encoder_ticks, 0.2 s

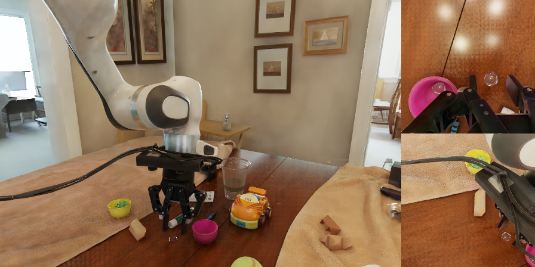R joints 10 25 -8 -123 -8 133 -24, 499 -17 32, -24 -16 -96, -55 83 0, 42. Camera 189 -459 404, 64 72 -26, 75 -66 0
2159,2336,1954,646,1951,3566,1772,42

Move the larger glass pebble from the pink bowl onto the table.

2167,2273,1956,663,1956,3479,1770,42
